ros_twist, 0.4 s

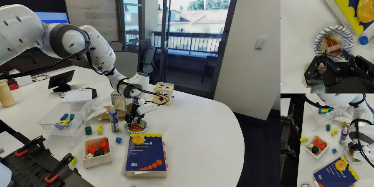R 652 -110 36, -10 14 -99, -93 35 14, 69. Camera 9 -546 638, 77 46 -44, 51 -86 -2

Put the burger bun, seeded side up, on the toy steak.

twist: {linear: {x: -0.110, y: -0.099, z: 0.137}, angular: {x: -0.13, y: -0.12, z: 0.19}}
gripper: {position: 0.077}
